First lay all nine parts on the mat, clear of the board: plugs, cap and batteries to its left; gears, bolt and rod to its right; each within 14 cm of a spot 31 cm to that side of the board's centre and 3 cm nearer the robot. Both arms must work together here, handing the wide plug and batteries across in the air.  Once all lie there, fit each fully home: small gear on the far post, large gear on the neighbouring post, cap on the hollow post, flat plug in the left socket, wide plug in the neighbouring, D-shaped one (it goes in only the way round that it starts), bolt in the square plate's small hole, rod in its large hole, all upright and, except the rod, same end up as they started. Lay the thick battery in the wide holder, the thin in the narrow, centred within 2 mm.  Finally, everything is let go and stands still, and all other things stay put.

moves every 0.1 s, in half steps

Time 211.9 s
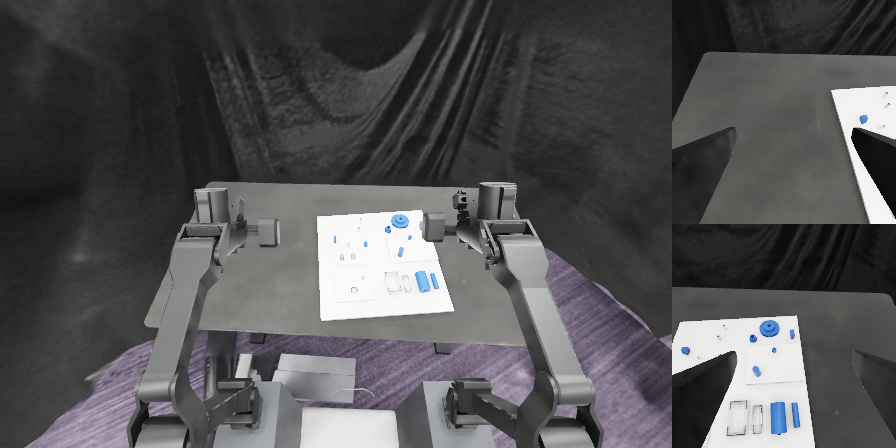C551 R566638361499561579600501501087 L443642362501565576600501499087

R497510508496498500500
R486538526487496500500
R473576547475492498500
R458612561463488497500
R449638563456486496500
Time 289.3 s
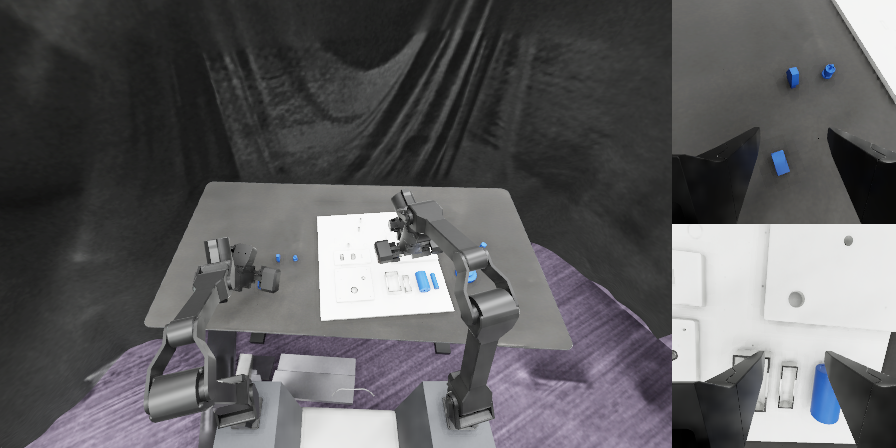C551 R550692365503599511599495515045 L441693359524577559596491473051

R597532438458518504500
R555516462476510505500
R522506486490504502500
R501502497
hold
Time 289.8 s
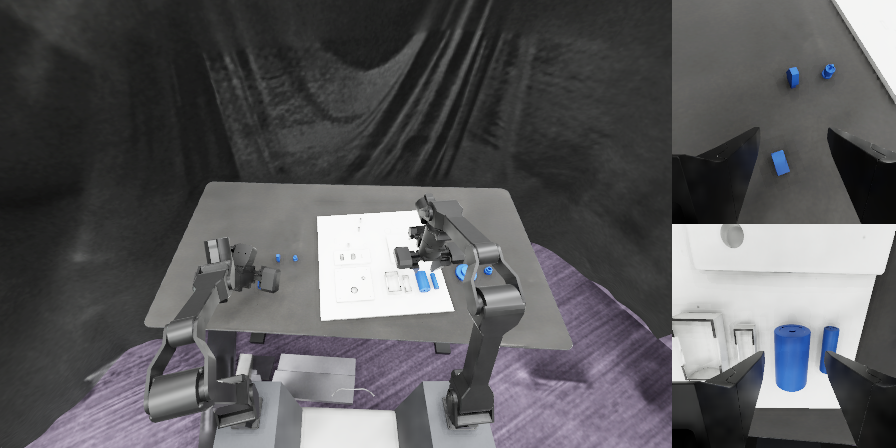C551 R560695359501600495600499509045 L441693359524577559596491473051

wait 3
R500512500
R499524498
R499520498
R500520500
R500524500
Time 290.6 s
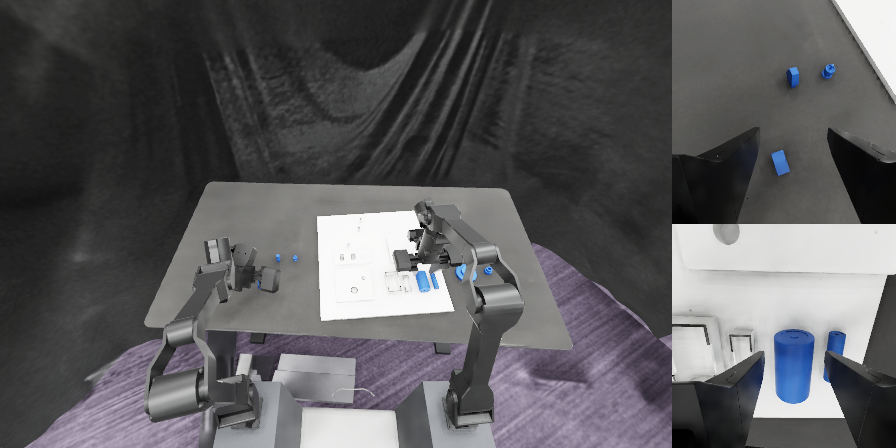C551 R560699358501600495600499509045 L441693359524577559596491473051

R499520498
R500516500
R500514500
R502510499500500500480
R500504500500498500480
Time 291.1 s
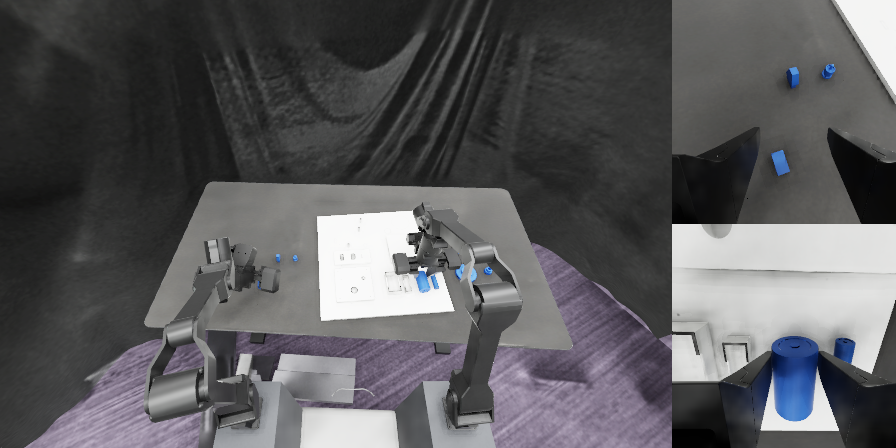C551 R559703358501600495600499509032 L441693359524577559596491473051

R502502499500500500492
R502500499500500500495
R502502499500500500495
R499502498500500500495
R498484501500502500505
R498468501502504499500
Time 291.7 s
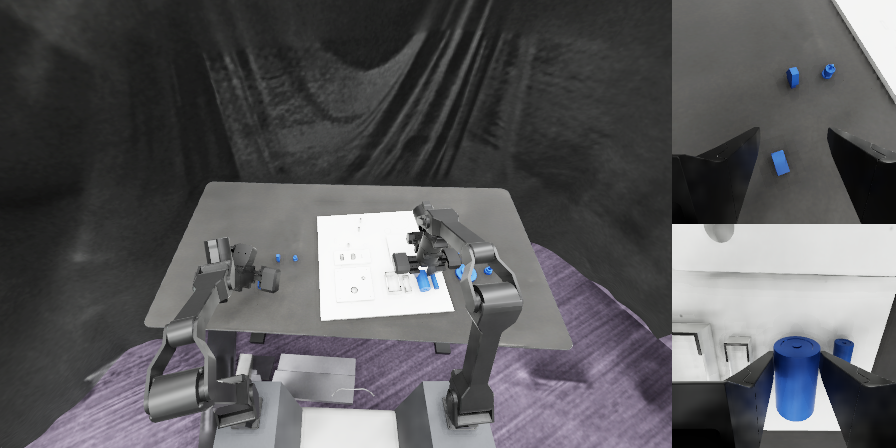C551 R559701359501600496600499509031 L441693359524577559596491473051

R494460505508514498500
R488460508513524499500
R487468510511524499500
R489474509508520498500
R494486505506510499500
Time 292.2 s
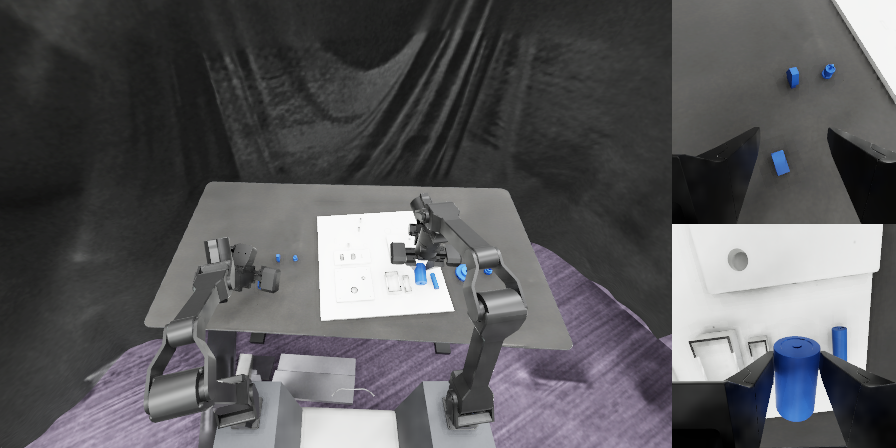C551 R556693360502600502600498493031 L441693359524577559596491473051

R501494502
hold
hold
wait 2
R495498504500502500500
R486494517501508497500
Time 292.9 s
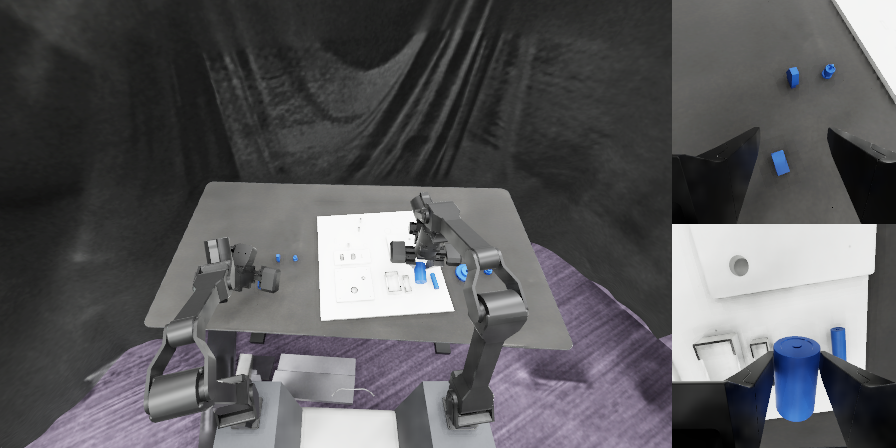C551 R557693360502600503600498492031 L441693359524577559596491473051

R469490534505514496500
R452486548509520496500
R439484554512524497500
R427484557512528497500
R421484554514530498500
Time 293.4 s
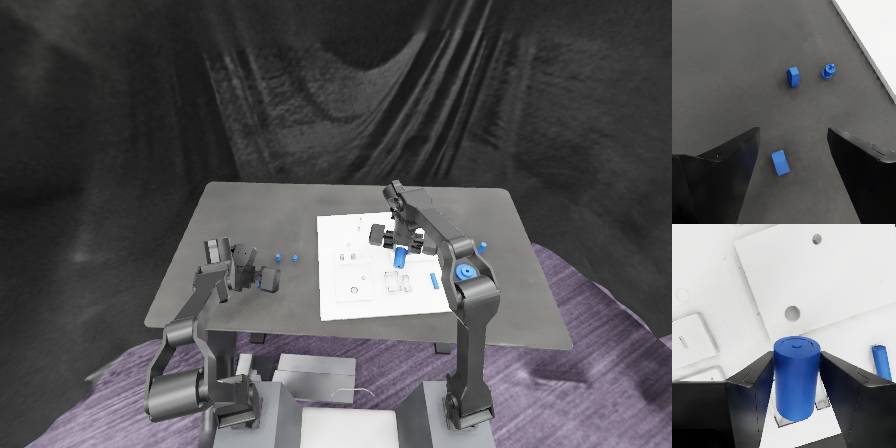C551 R541690373508599511596495472031 L441693359524577559596491473051

R419486548515528500500
R422490540513526500500
R431490532512522501500
R446494520510518502500
R466496513507512501500
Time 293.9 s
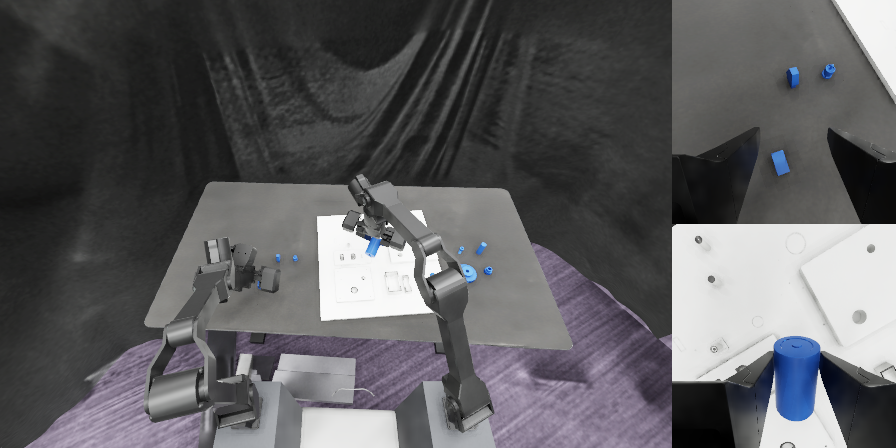C551 R524688380511598519589499454031 L441693359524577559596491473051

R487500506503506501500
hold
hold
hold
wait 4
L503500503
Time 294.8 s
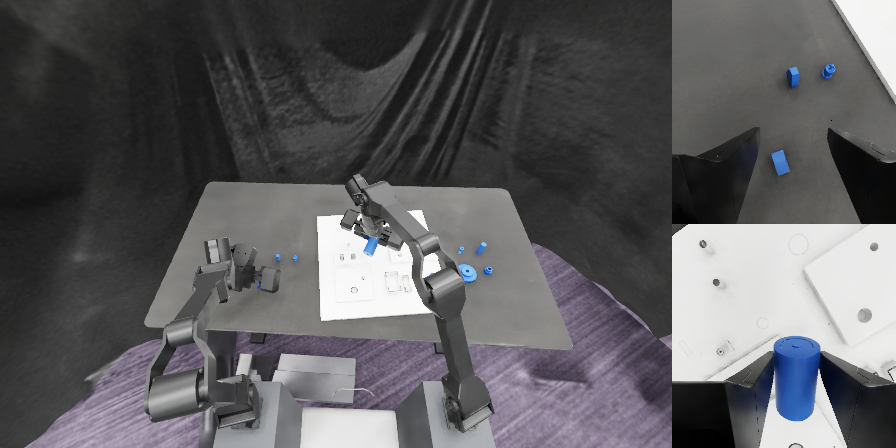C551 R523688381511597519588499452031 L441693359524577559596491473051

L515502513503502503500
L530504526510504507500
L545506537512508508500
L562506544517508508500
L580502549521508508500
